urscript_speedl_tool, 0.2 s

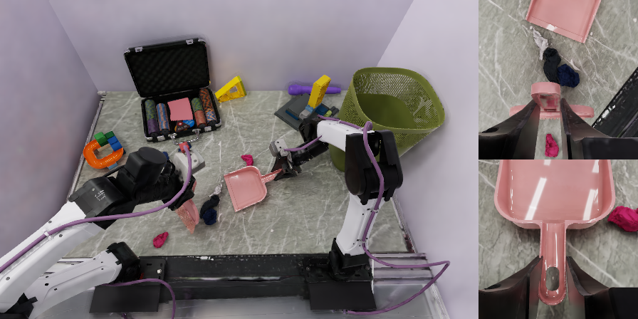R 139 798 424, -79 55 -25, -30 0 95, 26. L -120 650 295, 58 66 47, 63 0 -78, 22. Camera 858, 2 86 52, 100 -2 0

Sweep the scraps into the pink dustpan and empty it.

speedl(in_tool([-0.006, -0.001, 0.003, 0.00, -0.01, 0.00]), a=5) # right
rq_move(255) # right
speedl(in_tool([-0.001, 0.001, 0.000, 0.00, 0.00, 0.00]), a=5) # left
rq_move(255) # left
